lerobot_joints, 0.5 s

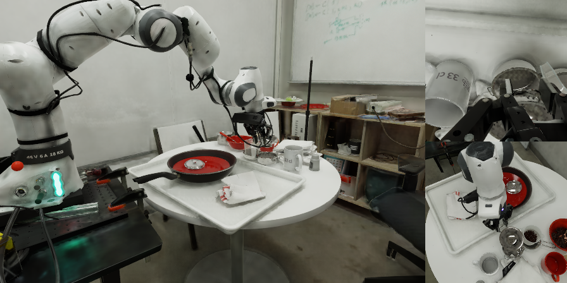R joints -14 58 18 -79 -18 151 -9, 794 14 127, 28 8 -96, -29 96 0, 36. Camera 32 -776 450, 52 81 -28, 84 -55 -3
{"j1.pos": -14.0, "j2.pos": 57.9, "j3.pos": 17.5, "j4.pos": -79.1, "j5.pos": -17.7, "j6.pos": 151.0, "j7.pos": -8.8, "grip.pos": 41}

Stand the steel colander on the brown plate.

{"j1.pos": -14.7, "j2.pos": 54.8, "j3.pos": 17.4, "j4.pos": -83.9, "j5.pos": -16.9, "j6.pos": 152.8, "j7.pos": -8.1, "grip.pos": 0}
